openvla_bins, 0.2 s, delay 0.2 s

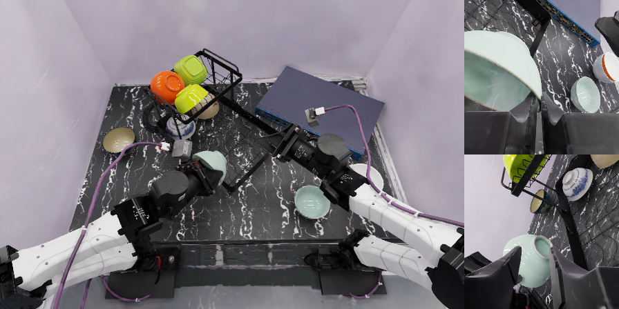R 81 -38 710, -70 -56 44, 46 12 88, 31. L -40 49 713, 50 -55 66, 76 -7 -64, 5. Camera 850, -2 -51 -86

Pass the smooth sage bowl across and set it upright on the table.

141 129 125 137 142 118 83 112 133 138 109 109 140 0
